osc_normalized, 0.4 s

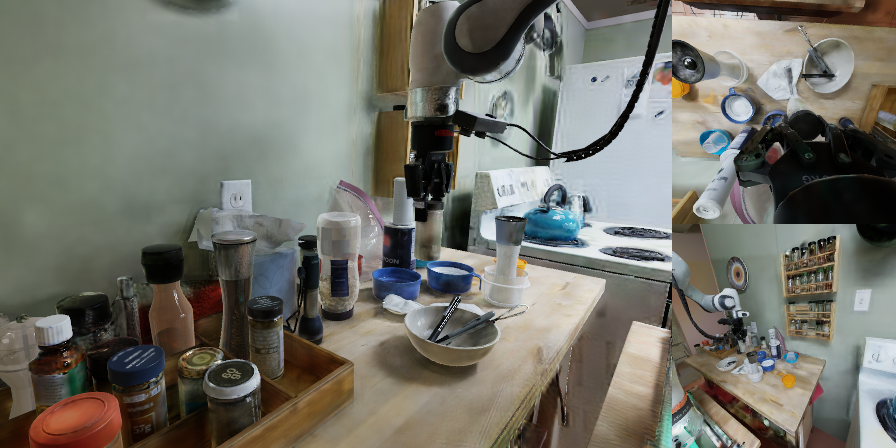R 439 125 202, -1 0 -100, -4 100 0, 49. Camera 94 733 317, 68 -71 -19, -72 -69 1

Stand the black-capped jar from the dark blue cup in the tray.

[-0.074, 0.349, -0.035, 0.000, 0.000, 0.000, 0.78]
